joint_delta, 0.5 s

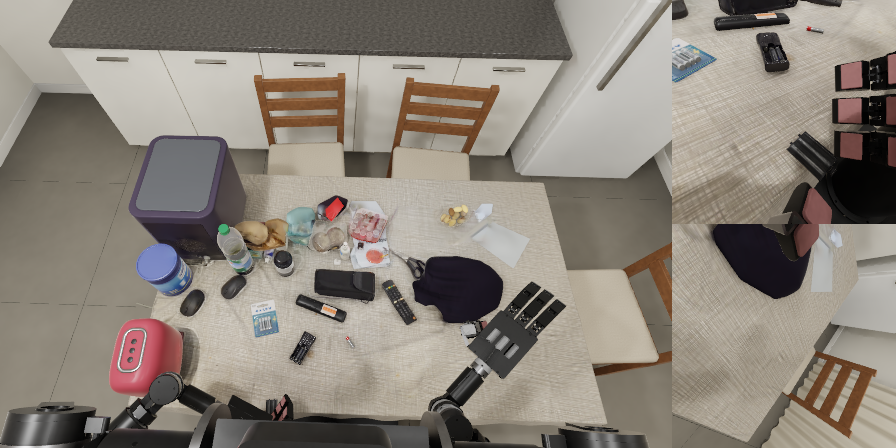R joints 96 -77 -132 -110 -91 86 64, 358 -476 277, 94 2 -33, 2 -100 0, 117, tips -37 84 167, 69 210 227, 65 238 202, 64 257 170. L joints 82 58 128 101 78 75 127, 106 209 52, -43 -7 -90, -33 94 9, 55, tips -24 -98 159, -25 -153 166, -31 -175 143, -31 -194 116. Camera 79 -17 1371, 47 1 -88, 3 -100 0

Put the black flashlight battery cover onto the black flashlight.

Ri499500500m500500500r499500500 L484511520455476521600499t500500500i500500500m500500500r500500500
